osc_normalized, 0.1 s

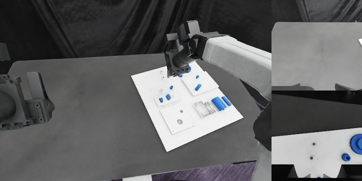R 504 -206 74, 48 6 -87, 9 -100 -1, 26. L 330 246 232, 73 -1 -68, -3 -100 -1, 74. Camera 157 40 536, 53 -13 -84, -17 -98 4

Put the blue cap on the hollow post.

[0.005, 0.001, -0.010, 0.001, -0.013, -0.002, 0.30, 0.000, 0.000, 0.000, 0.000, 0.000, 0.000, -0.99]
